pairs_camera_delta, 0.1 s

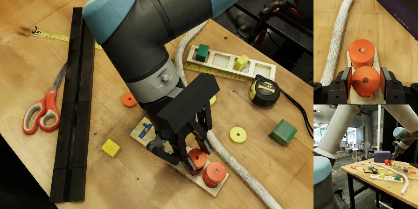R 71 89 468, 45 74 50, -70 64 -32, 33. Camera 538, -1 -46 -89

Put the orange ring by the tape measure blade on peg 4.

position x=+0 y=+2 z=+3 rotation rx=+0.0 ry=+0.0 rz=-0.2 grip=-13
